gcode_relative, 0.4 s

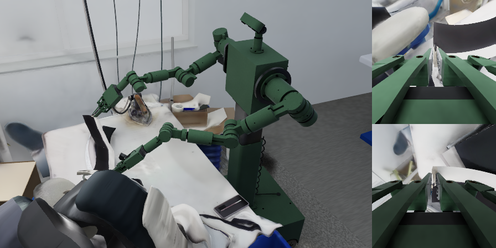R 800 -395 158, 64 -22 -74, -23 86 -45, 8. L 821 169 159, 77 -18 -61, -41 -87 -26, 8. Camera 906 1477 1316, -28 -78 -56, -94 34 0

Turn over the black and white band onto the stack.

T1 G91 G1 X0.1 Y-1.5 Z-44.8 A0.0 B0.0 C0.0 S0.0
T2 G91 G1 X0.8 Y1.4 Z-44.3 A0.0 B0.0 C0.0 S0.0
